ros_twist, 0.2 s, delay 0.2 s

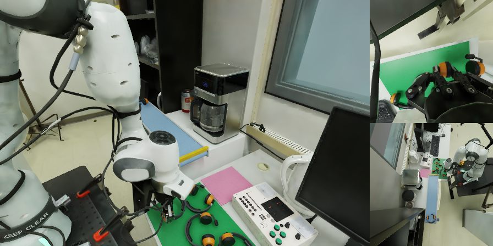R 329 -162 86, 0 1 -100, 43 90 1, 35. Camera 106 -503 697, 59 64 -50, 73 -68 -1

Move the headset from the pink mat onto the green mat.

twist: {linear: {x: -0.009, y: 0.004, z: -0.094}, angular: {x: 0.00, y: 0.00, z: -0.05}}
gripper: {position: 0.000}
